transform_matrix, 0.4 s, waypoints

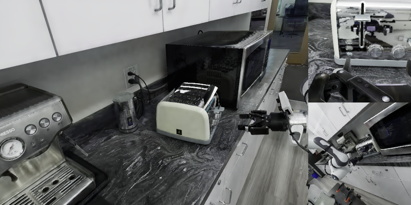R 506 -42 87, 94 27 -19, 28 -96 0, 83. Camera 304 664 530, 62 -65 -44, -75 -66 -8
matrix: 0.182 0.276 0.944 0.506 0.053 -0.961 0.270 -0.042 0.982 0.001 -0.189 0.087; gripper: 0.083

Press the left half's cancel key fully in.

done
